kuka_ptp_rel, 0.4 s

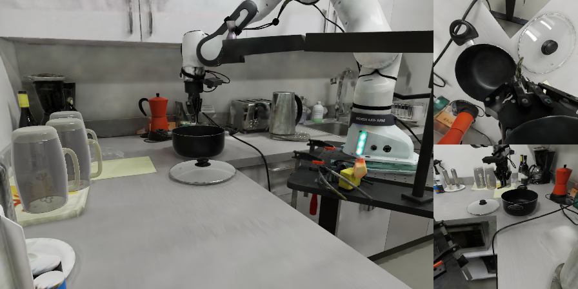R joints -9 31 20 -108 -17 137 7, 624 110 167, -1 -2 -100, -24 97 -1, 19. Camera -43 1047 373, 50 -83 -26, -86 -51 0

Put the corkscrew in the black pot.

PTP_REL {A1 -3.26, A2 1.95, A3 -0.49, A4 3.22, A5 0.34, A6 -1.41, A7 -8.34}
GRIP(0.0)
